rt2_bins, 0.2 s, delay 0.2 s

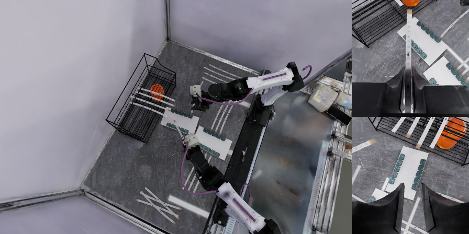R 370 -70 236, 76 34 -55, 42 -91 0, 29. L 326 120 216, 70 -56 -44, -62 -78 1, 9. Camera 305 291 1142, 12 -28 -95, -91 -42 1

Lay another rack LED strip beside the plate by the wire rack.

0 151 128 130 129 126 111 163 127 133 114 129 129 109 255
